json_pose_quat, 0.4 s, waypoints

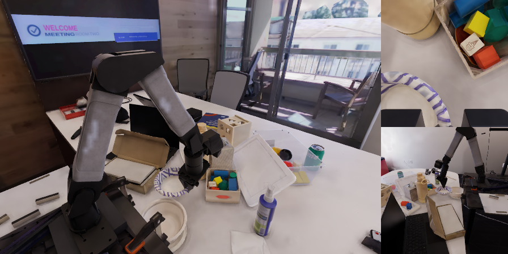R 307 -41 98, 28 25 -93, 16 -96 -21, 9. Camera -31 -405 592, 63 64 -44, 70 -71 -2
{"arm": {"position": [0.307, -0.041, 0.098], "rotation": [0.119, -0.979, -0.065, -0.151], "gripper": 0.009}}

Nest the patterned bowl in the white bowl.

{"arm": {"position": [0.247, -0.081, 0.121], "rotation": [0.129, -0.968, -0.172, -0.133], "gripper": 0.005}}
